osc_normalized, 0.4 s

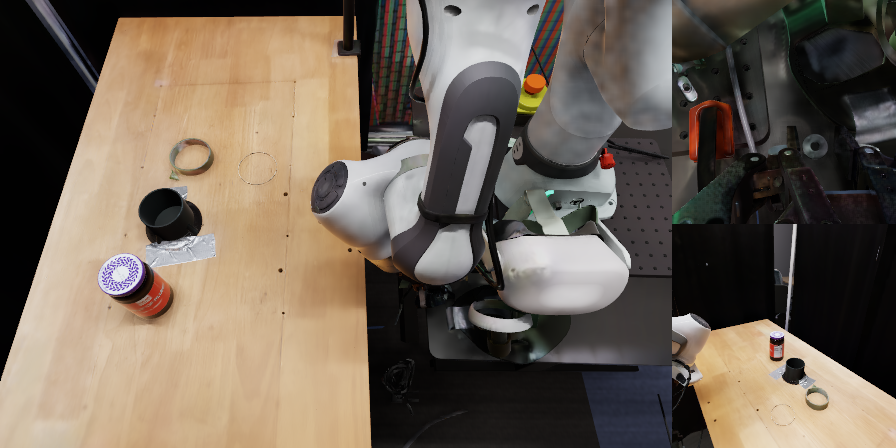R 156 204 7, -60 5 -80, 8 100 0, 32. Camera 326 463 725, 4 -45 -89, -100 -7 -1

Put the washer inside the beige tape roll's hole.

[-0.013, 0.001, -0.029, 0.000, 0.000, 0.000, 0.26]
